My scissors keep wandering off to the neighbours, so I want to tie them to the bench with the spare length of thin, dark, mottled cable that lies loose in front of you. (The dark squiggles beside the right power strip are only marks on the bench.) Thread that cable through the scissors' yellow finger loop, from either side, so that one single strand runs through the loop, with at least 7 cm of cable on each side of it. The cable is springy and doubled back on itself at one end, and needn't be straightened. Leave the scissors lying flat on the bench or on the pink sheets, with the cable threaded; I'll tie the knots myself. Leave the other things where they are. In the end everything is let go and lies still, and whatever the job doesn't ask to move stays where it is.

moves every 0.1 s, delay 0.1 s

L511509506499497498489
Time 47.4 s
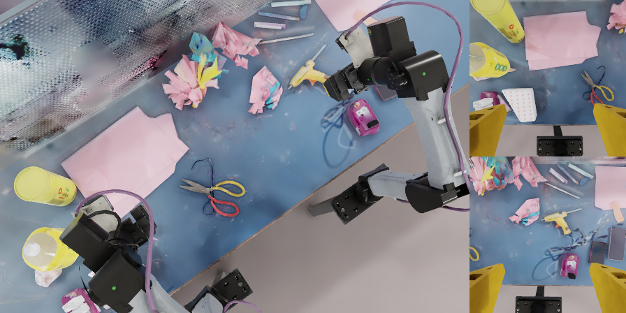C578 R565716348473589538581500558093 L437717257476590537582498557093

L521518512498494496489
L529523516497491496494
L529520514498488497489
L526516513500485499489
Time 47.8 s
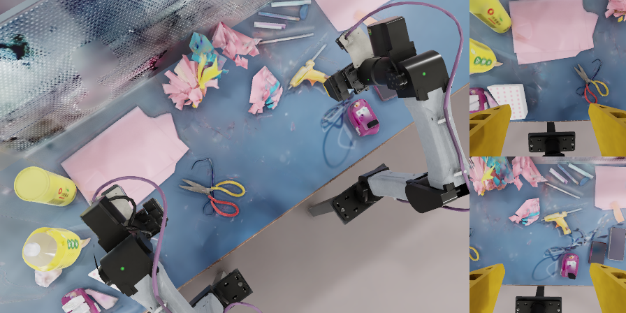C578 R565716348473589538581500558093 L447726263483594530582496557077

L524516512500483499494
L524518513500483498488
L524519513500483498489
L524521514499483498495
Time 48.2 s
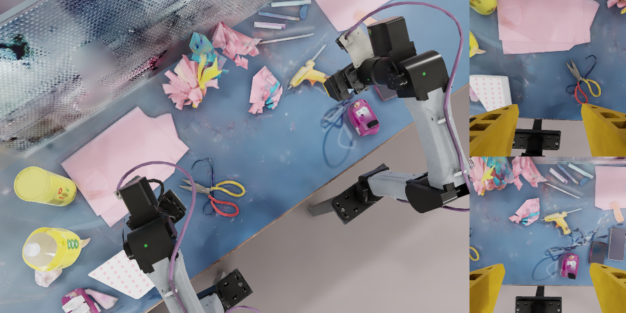C578 R565716348473589538581500558093 L456732267484595526577496564064

L524523515498483498488
L523526516498483497488
L523528516497483497494
L523528516497483497489
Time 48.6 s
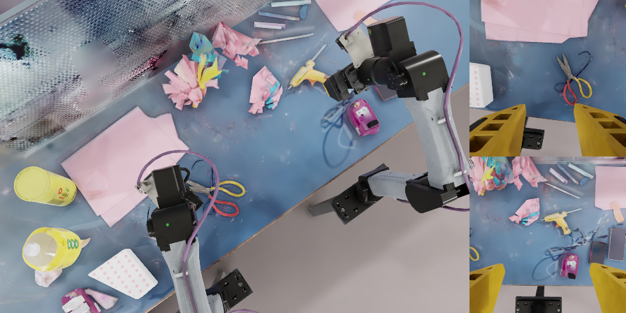C578 R565716348473589538581500558093 L467741272486597520568495573049

L524528517497484497489
L523529516497484496494
L524530515497484496488
L524530515497485496489
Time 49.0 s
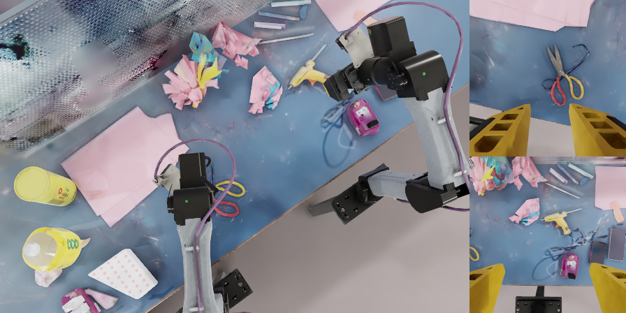C578 R565716348473589538581500558093 L476750278488598514559496581033

L526531515496485496494
L526532515496486495495
L527534514496486495495
L528534513496486494500
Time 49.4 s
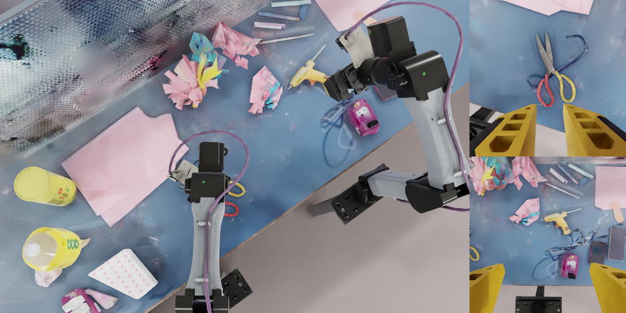C578 R565716348473589538581500558093 L484759283490599510551497586024

L528535512496486494500
L527536512495487493500
L525535510495488493500
L519526506496490495500
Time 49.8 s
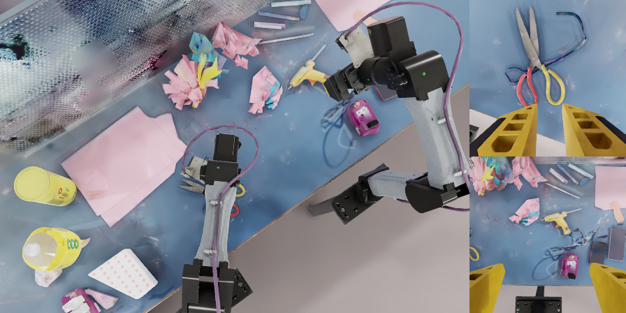C578 R565716348473589538581500558093 L492770288494600505541498591023

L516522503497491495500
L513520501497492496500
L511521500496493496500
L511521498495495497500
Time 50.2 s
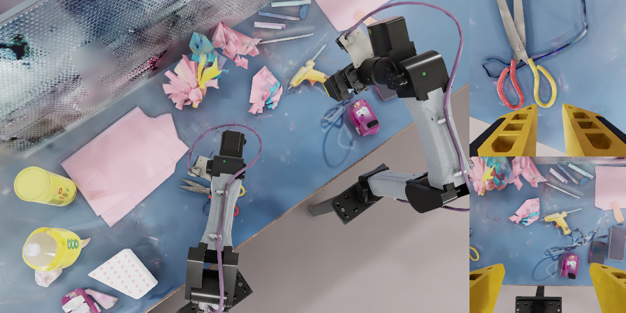C578 R565716348473589538581500558093 L496777291498600504533496594023

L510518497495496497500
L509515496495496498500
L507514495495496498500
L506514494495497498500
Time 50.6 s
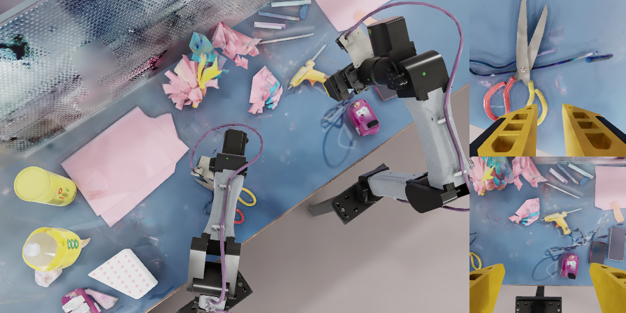C578 R565716348473589538581500558093 L498781292499600503530497595023

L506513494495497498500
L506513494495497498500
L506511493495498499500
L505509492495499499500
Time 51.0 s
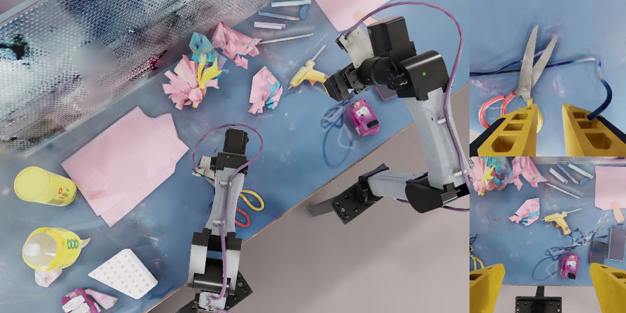C578 R565716348473589538581500558093 L499783293500600503528497596023

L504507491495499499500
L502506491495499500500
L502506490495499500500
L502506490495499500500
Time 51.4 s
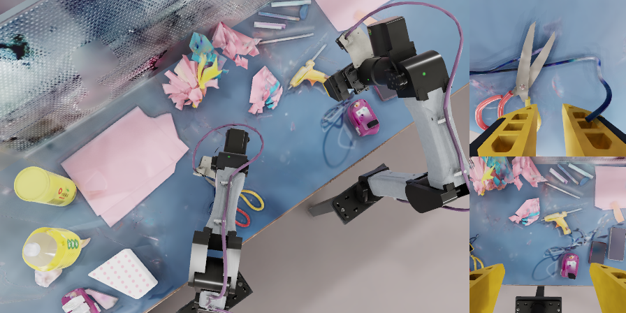C578 R565716348473589538581500558093 L500783293501600504527496596023

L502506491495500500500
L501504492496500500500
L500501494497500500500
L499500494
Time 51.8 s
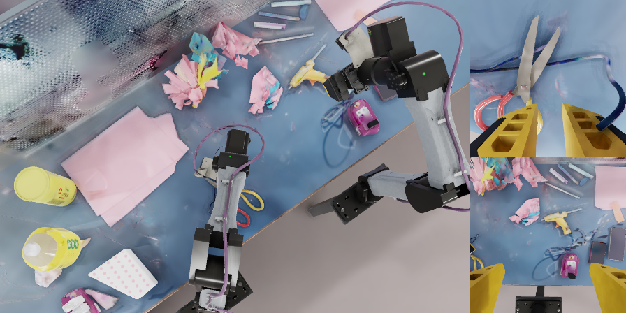C578 R565716348473589538581500558093 L500785292501600501527499596023

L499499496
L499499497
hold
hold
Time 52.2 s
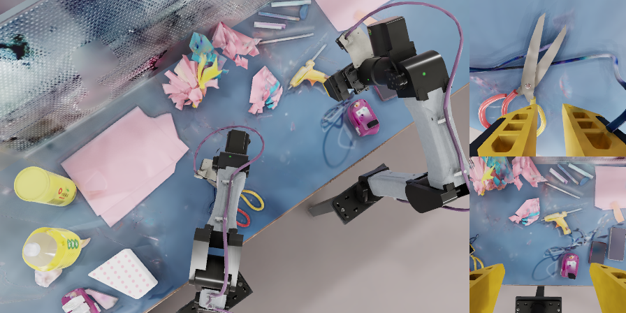C578 R565716348473589538581500558093 L500785291501600499527501596023

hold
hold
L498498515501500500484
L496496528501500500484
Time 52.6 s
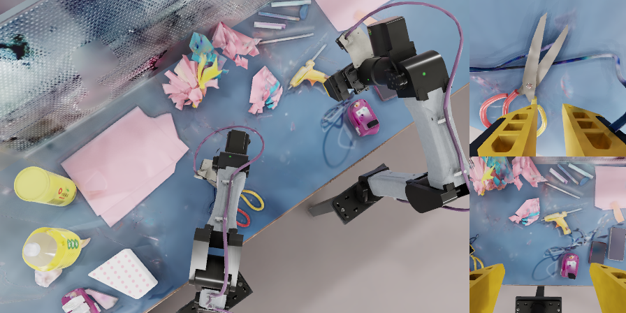C578 R565716348473589538581500558093 L500785291501600498527501596013

L491493541501500500494
L484489547
L483490534
L476492524
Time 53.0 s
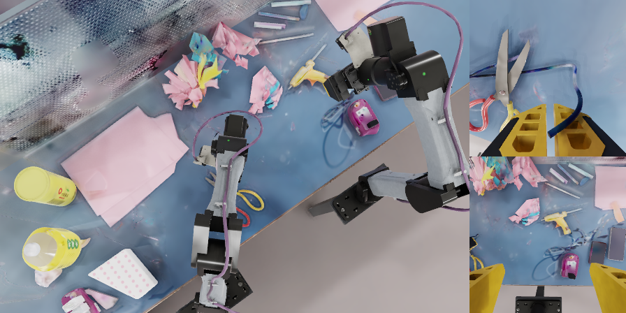C578 R565716348473589538581500558093 L498783304502600500525499597004

L474495518
L477496516
L477501514
L479504510501503500500
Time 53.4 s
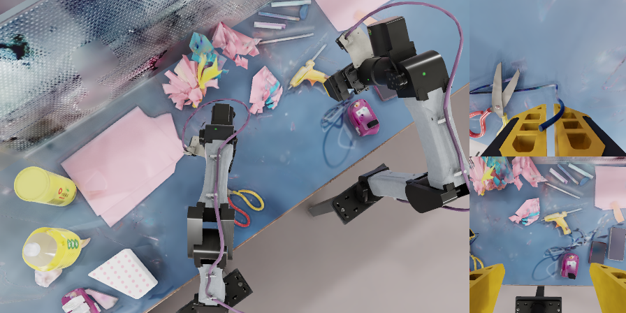C578 R565716348473589538581500558093 L492783308502600499525501597004

L480506510
L483504510
L486504511503502500500
L489505512503502500500
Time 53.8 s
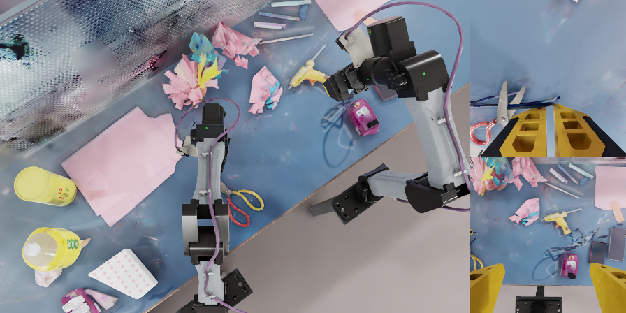C578 R565716348473589538581500558093 L487785307502600496525503597004

L490507512503502500500
L489508513504502500500
L489507514505502501500
L489507514505501501500
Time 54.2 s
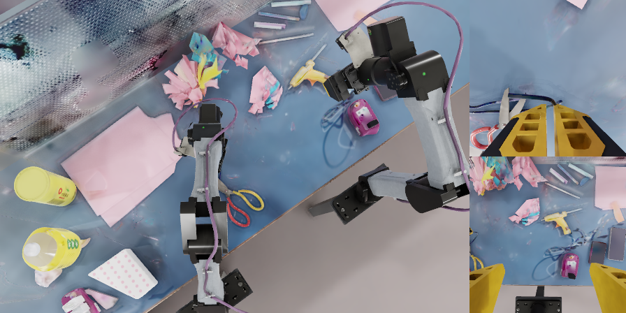C578 R565716348473589538581500558093 L485787307502600495526504596004

L491507512504501501500
L493507511504501500500
L494505510503501500500
L494504510503501500500
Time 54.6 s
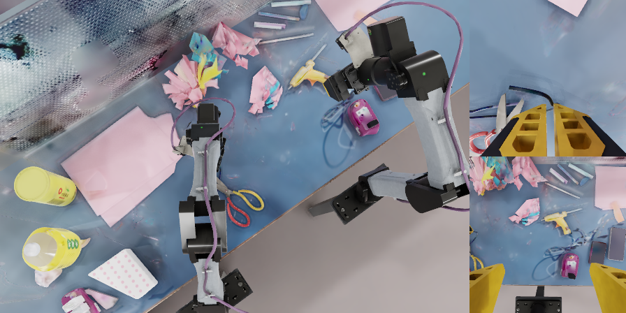C578 R565716348473589538581500558093 L485788308502600496526503596004

L494504509503501501500
L494503509503501501500
L495502509504501501500
L497501507503501500500
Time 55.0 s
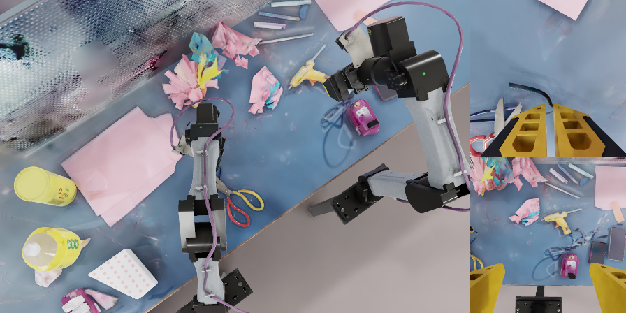C578 R565716348473589538581500558093 L484789309502600497527503596004

L498500505
L499500503
hold
hold
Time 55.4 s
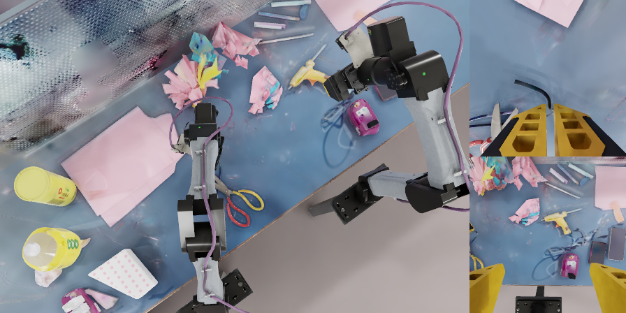C578 R565716348473589538581500558093 L483789310502600499527501596004

hold
hold
L500498501
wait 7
R492508490499499499489
R485517480497498497489
R479523472496497496493
R486513478
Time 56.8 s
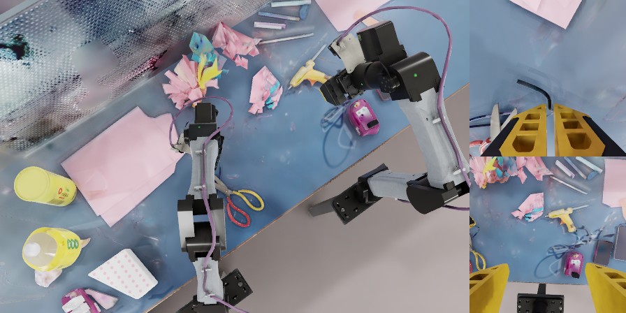C578 R560723343475592530578501563083 L483789310502600499527500596004

R489510480501502498488
R488512479501502498489
R483518474500501497494
R488513481
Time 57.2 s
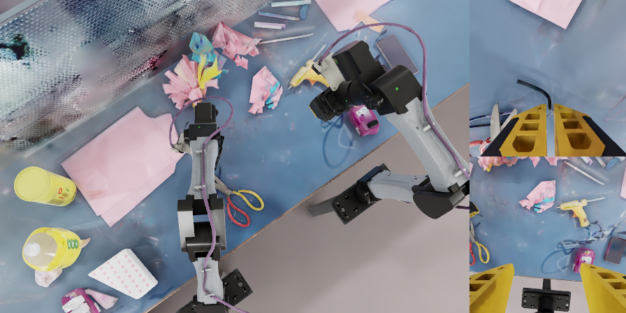C578 R554729334477594526575500566072 L483789311502600499527500596004

R489513483500503498488
R487514482500503498488
R483519475499501497494
R488514481
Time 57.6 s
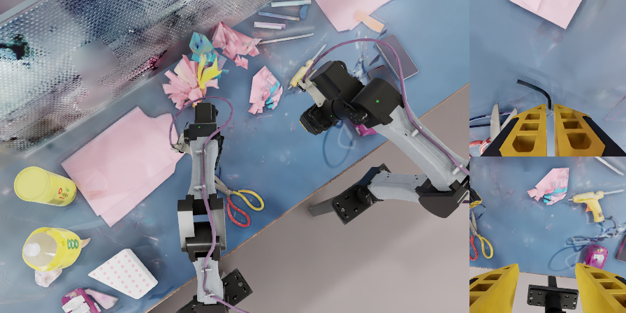C578 R548735327480595522573500568060 L483789311502600499527500596004

R489515483500503498489
R487518483500503498489
R483523477499502497494
R486518483499502497500
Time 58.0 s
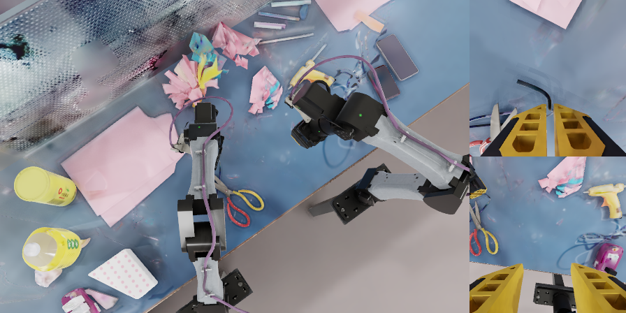C578 R544740320482596519572500570050 L483789311502600499527500596004

R486520485499503497488
R484523483499503496488
R482528477498501495494
R486521483499501496500
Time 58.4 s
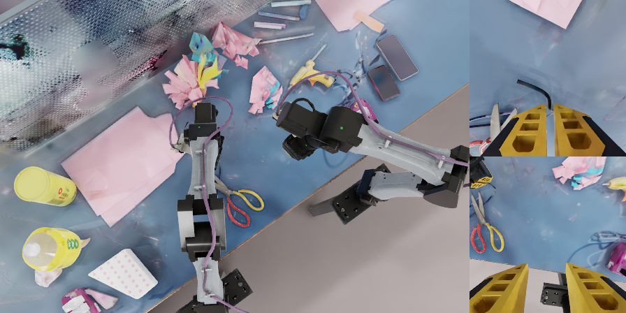C578 R538748311485598515569500572038 L483789311502600499527500596004

R486521484499502496488
R485522482498502496488
R482529477497500495494
R488524483498501496500
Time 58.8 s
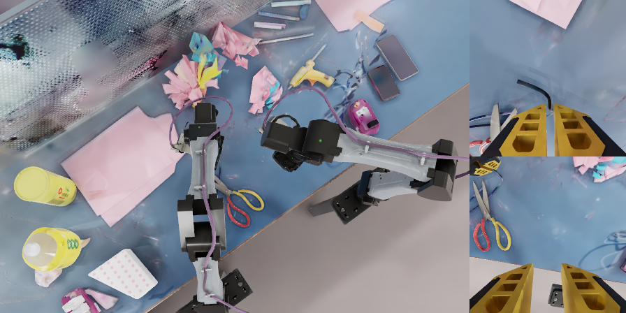C578 R533754306488599512568499573027 L483789311502600499527500596004

R488524482498501496495
R485524479497500497495
R483530474496499495500
R488526479496500496500
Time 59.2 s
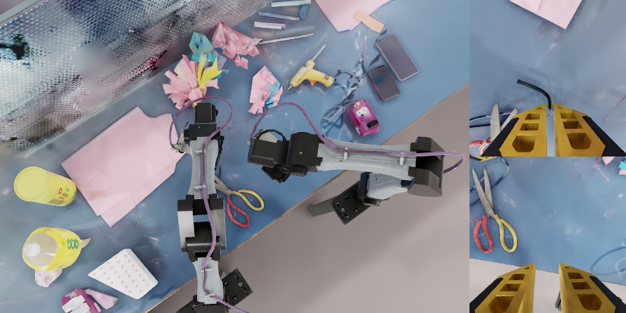C578 R526763298492599509566498575023 L483789311502600499527500596004

R488526480496500496500
R488527479495500496500
R486531475495499495500
R489527478495499495500
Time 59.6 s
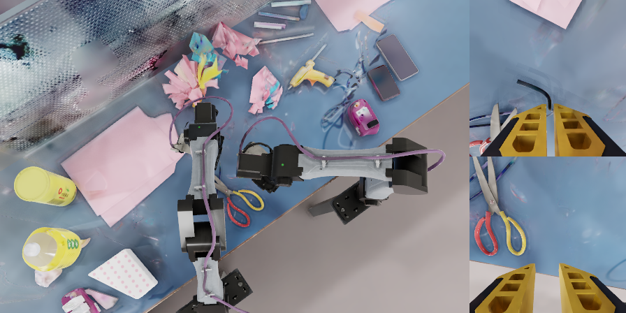C578 R522770293495600506565499576023 L483789311502600499527500596004

R491523482496500496500
R493519486497500497500
R494518488497500497500
R495517488497500497500
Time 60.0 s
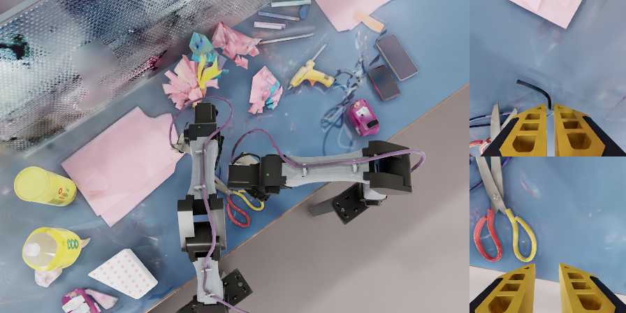C578 R518779288498600502563499578023 L483789310502600499527500596004

R497514490497500497500
R498512491498500497500
R499510492498500497500
R500509492498500497500
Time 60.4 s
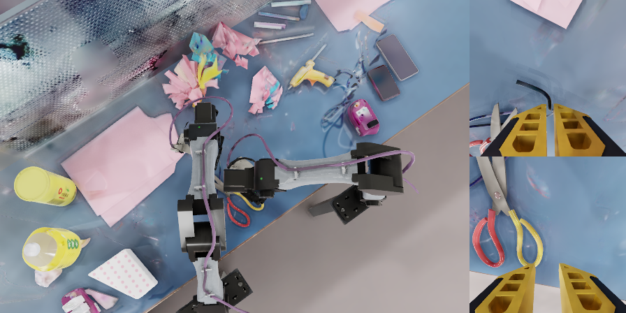C578 R517782286499600501562500578023 L483789310502600499527501596004

R500509492498500497500
R500509492498500497500
R501507493498500497500
R501505495
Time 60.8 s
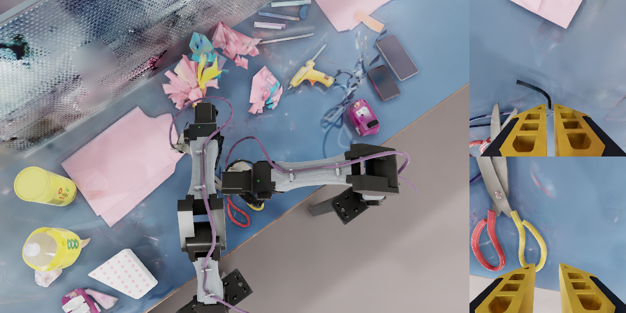C578 R516785285500600500562501579023 L483789310502600499527501596004

R502503496
R503502496
R503502496
R503502497
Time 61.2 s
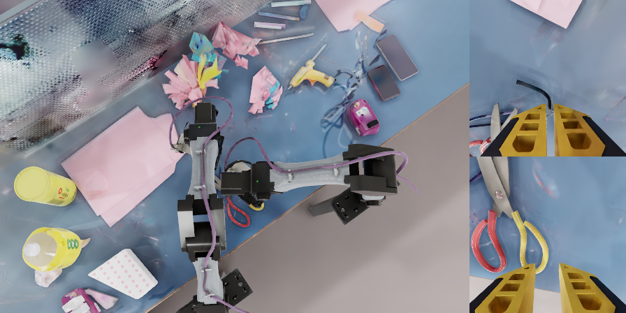C578 R515785285499600499562501578023 L483789310502600499527501596004

R503501497
R503500498
R502498499
R502498499
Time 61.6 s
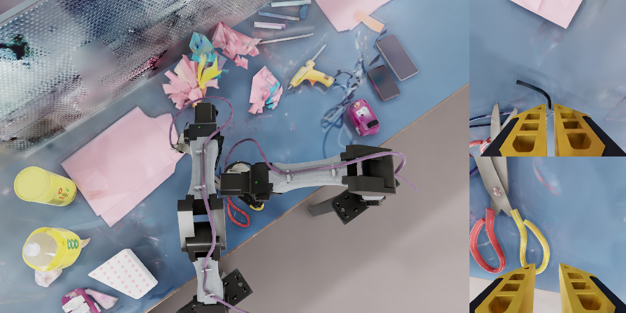C578 R515786284500600499562501578023 L483789310502600499527501596004

R503498500
R504499500
R504500500
R503500500
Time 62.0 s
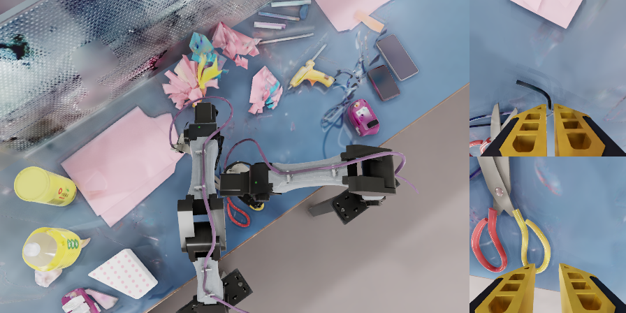C578 R515785284501600499562501578023 L483789310502600499527501596004

hold
hold
hold
hold
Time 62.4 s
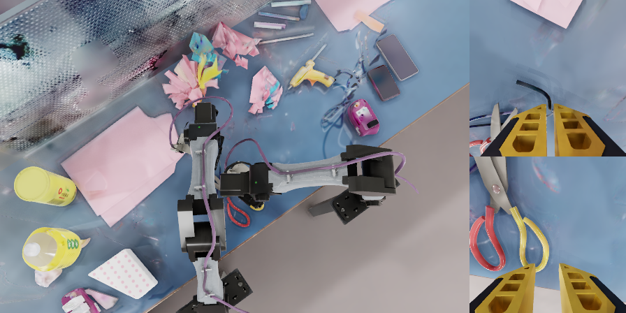C578 R516785284502600499562500578023 L483789310502600499527501596004

R500506499
R501512497
R501513497
R500515498
R499516500
R498516501
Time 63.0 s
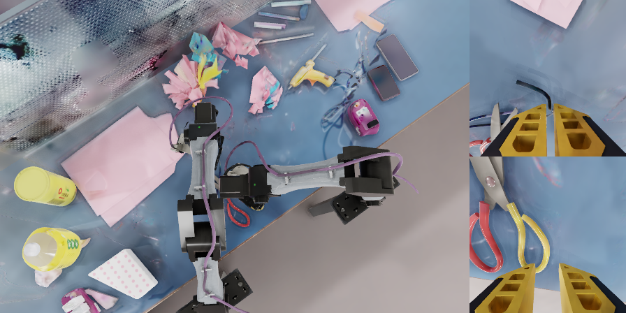C578 R517787283504600499562499579023 L483789310502600499527501596004

R498516501
R497515500
R497516500
R497514500
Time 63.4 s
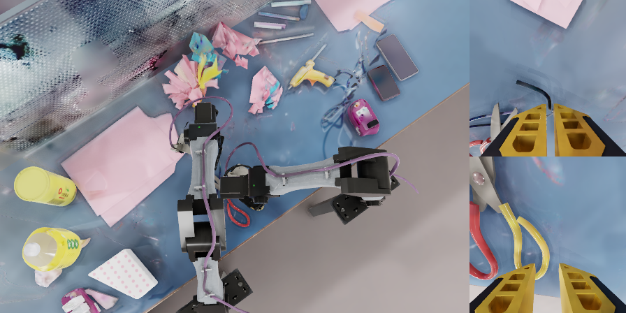C578 R517791283504600499562499578023 L483789310502600499527501596004

R498511501
R498508501
R498507501
R498507500
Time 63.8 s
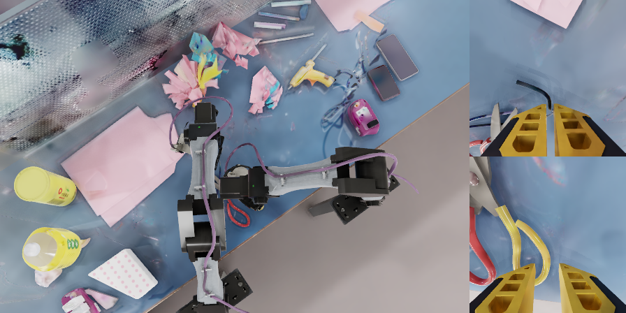C578 R517792283504600499562499578023 L483789310502600499527501596004

R499507501
R499505501
R498503500
R498501500
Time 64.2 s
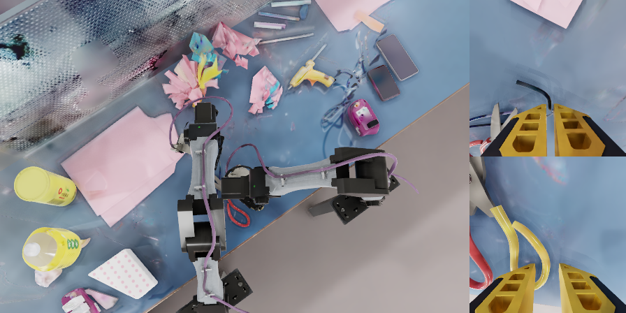C578 R517793283502600499562500578023 L483789310502600499527501596004

hold
hold
hold
R501500500500500500477
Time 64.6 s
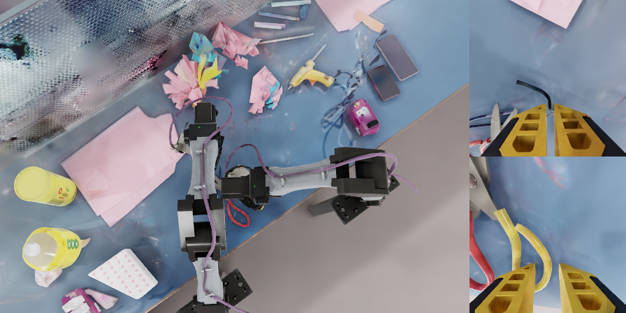C578 R516793283501600499562500578023 L483789310502600499527501596004

R500501501500500500477
R500500500500500500491
R501500500500500500491
R500500500500500500491
R501491499
R502481499
R509467501500495500491
R516454502500490500491
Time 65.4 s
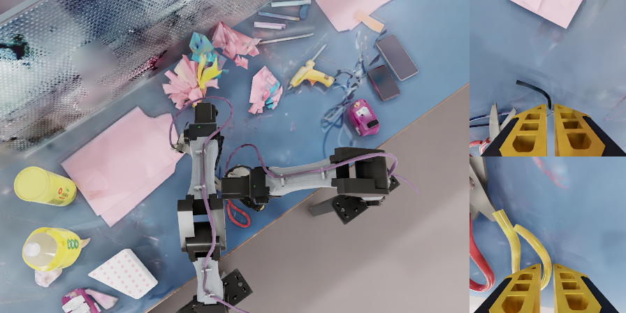C578 R517793283502600499562500578010 L483789310502600499527501596004

R522452514500484500491
R524456526500479501491
R524468530500479500491
R527480536501479498491
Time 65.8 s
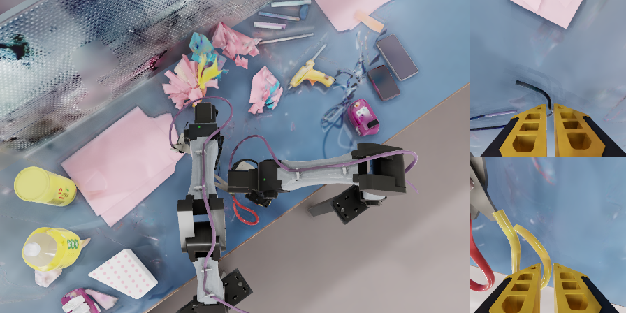C578 R521783289500600498552502586010 L483789310502600499527501596004

R527485536501477498491
R525486540501475499491
R517485528501480500491
R511485514501470501491
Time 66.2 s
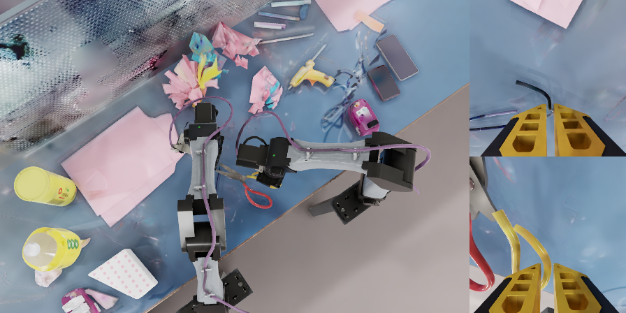C578 R528782301502600498538501592010 L483789310502600499527501596004

R507486503501460500491
R506486500501444500491
R505486500501434501491
R505486500501427501491
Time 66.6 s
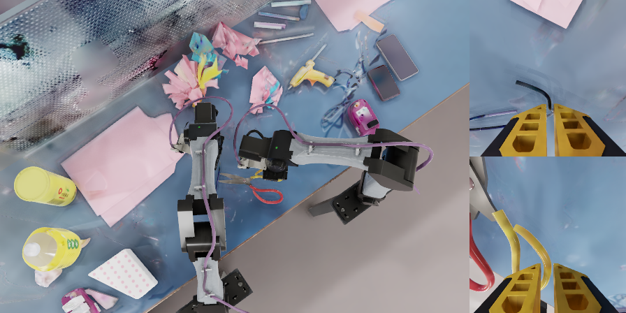C578 R528782301502600499497502600010 L483789310502600499527501596004

R505486499501423501491
R505486499501427501491
R505487500501431501491
R507489514501445500491
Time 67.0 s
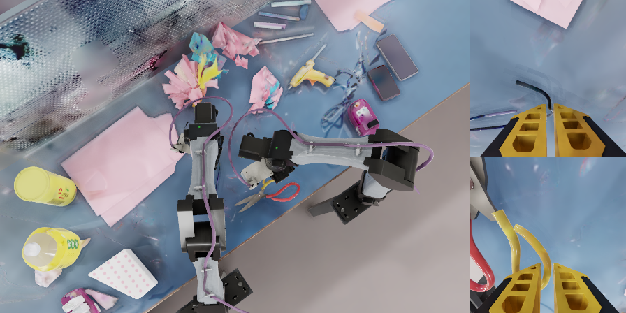C578 R528782301502600499435502576010 L483789310502600499527501596004

R508492529501457500491
R508494540501467500491
R504501542501471500491
R498508535501472500491
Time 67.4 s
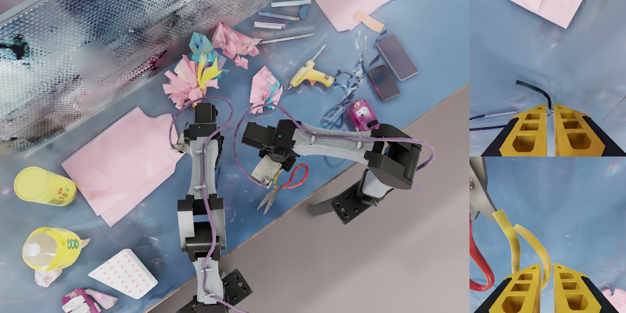C578 R531783310502600499414502551010 L483789310502600499527501596004

R493510530501474501491
R490504524502479503491
R489502520503482504491
R489502515503483504491
